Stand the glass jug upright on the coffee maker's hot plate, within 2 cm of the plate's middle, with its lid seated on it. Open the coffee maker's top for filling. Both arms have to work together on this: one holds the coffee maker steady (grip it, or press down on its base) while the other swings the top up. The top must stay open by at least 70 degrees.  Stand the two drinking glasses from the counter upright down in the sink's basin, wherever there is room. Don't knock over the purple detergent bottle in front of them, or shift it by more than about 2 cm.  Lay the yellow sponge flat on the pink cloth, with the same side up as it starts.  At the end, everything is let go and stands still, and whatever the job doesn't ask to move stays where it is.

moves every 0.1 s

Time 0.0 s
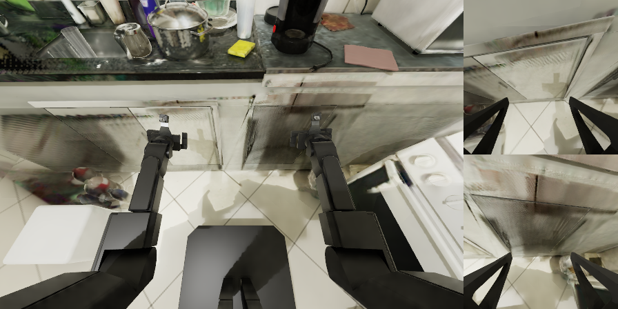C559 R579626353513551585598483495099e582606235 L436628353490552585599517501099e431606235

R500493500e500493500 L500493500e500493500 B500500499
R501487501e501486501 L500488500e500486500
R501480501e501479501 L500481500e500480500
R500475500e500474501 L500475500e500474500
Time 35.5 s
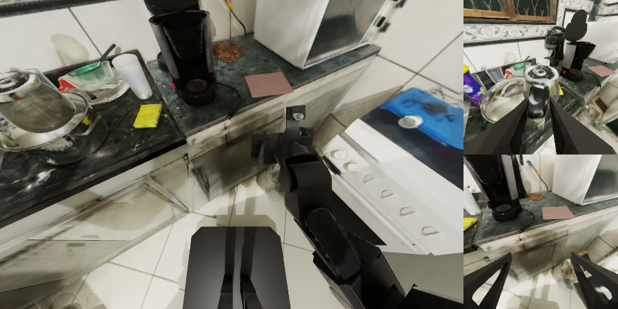C560 R528576314487534593599500514099e581604228 L392542294505524597600500495034e396572182

L524501518500507501490
L525503518500507501490
L526506521500507500490
L534507524500509500490
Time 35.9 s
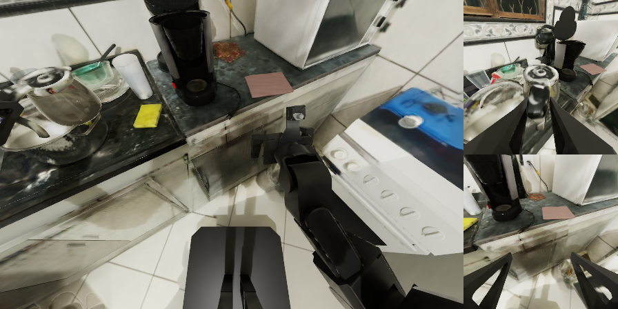C560 R528576314487534593599500514099e581604228 L402544302513525596599499486034e393572188

L525504517501507501490
L524505516501506500490
L526508519500505500490
L534510523500508500490
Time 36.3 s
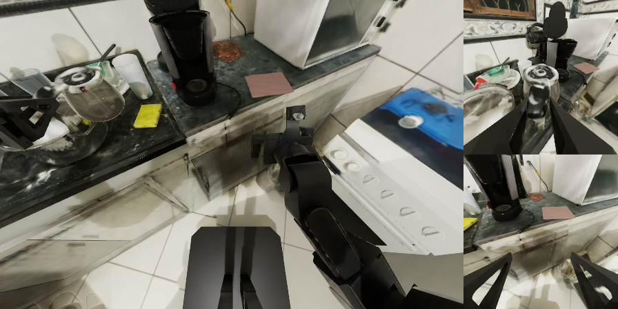C560 R528576314487534593599500514099e581604228 L412547308521524595598499479034e391573195

L525505517501506501490
L522507516500505501490
L524510519500505500490
L532513523500506500490
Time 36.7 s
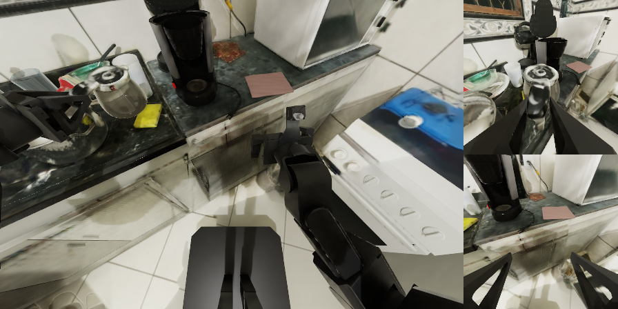C560 R528576314487534593599500514099e581604228 L422550315528524593596501471034e390575203

L520511518500503500490
L520512517499504498490
L523516520499504498490
L528518524499505499490
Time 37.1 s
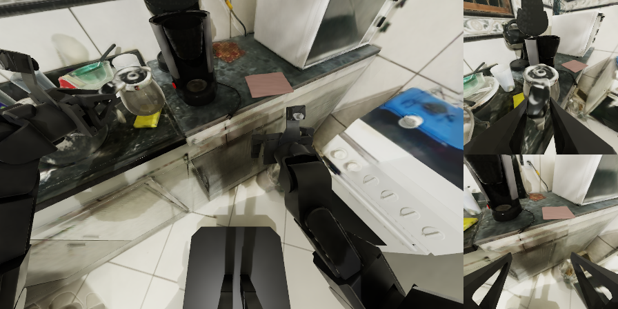C560 R528576314487534593599500514099e581604228 L432555321533524591594502465034e391578212

L520514518499503498490
L520513518499503499490
L524514521500503499490
L529516523499505498490
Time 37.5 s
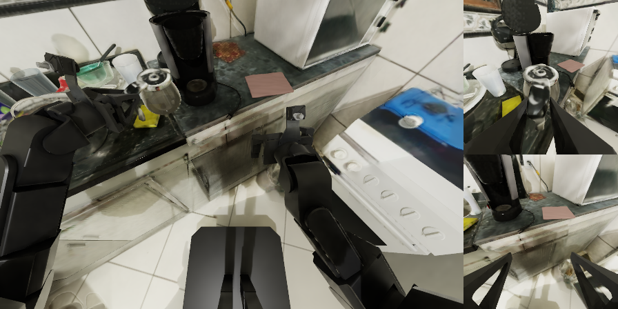C560 R528576314487534593599500514099e581604228 L440559327538523590592501461034e394582220

L522514518499504499490
L516512516
L515510515499502499490
L518509514499503498490
